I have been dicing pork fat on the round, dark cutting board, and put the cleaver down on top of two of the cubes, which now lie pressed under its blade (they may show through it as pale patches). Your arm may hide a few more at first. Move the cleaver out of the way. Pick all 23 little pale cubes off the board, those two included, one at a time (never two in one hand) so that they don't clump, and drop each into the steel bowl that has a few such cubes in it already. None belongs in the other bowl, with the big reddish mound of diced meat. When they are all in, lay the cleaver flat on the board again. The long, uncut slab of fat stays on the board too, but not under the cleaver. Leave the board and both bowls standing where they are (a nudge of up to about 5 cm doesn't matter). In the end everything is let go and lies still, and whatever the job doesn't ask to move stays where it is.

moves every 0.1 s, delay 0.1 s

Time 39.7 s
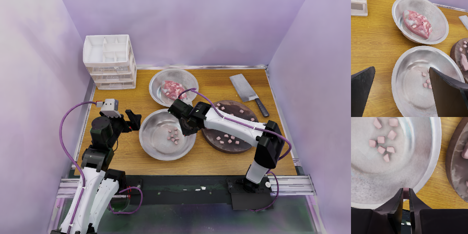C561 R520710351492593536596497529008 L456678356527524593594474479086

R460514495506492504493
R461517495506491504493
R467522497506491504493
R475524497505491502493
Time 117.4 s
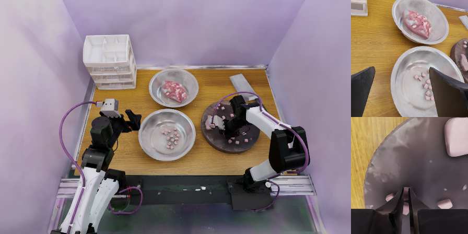C561 R565729354460592497499503600007 L456678356527524593594474479086

R458460505503502502494
R458469503502504501494
R458474502501505501494
R456477503502505501494
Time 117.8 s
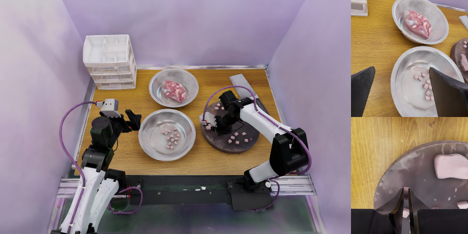C561 R552720353459591496495502600007 L456678356527524593594474479086

R455480506502506500494
R454485507502506500494
R453487509503506500494
R451488511505506500494
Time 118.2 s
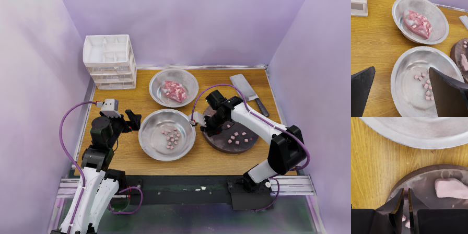C561 R540717350459591493495505600007 L456678356527524593594474479086

R449488513506506501494
R447490514507506502494
R447492514507506503494
R447494514507505503494
